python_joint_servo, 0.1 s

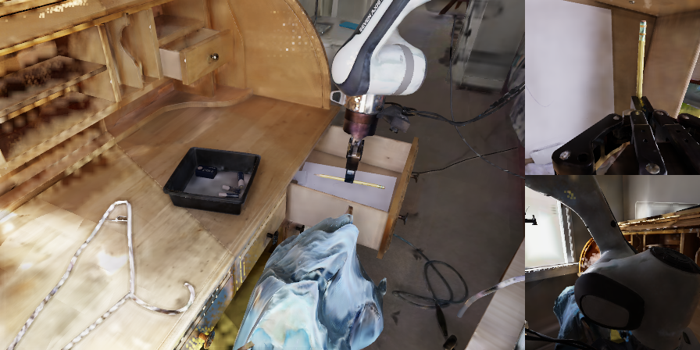R joints -12 31 2 -127 22 149 -56, 495 -62 -32, -9 22 -97, -45 86 24, 5. Camera 148 613 525, 55 -58 -60, -73 -69 0
arm.servo_j([-0.215, 0.544, 0.036, -2.210, 0.376, 2.609, -0.977])
arm.gripper.move(0.005)

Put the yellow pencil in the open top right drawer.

arm.servo_j([-0.264, 0.662, 0.082, -2.148, 0.450, 2.633, -1.006])
arm.gripper.move(0.000)
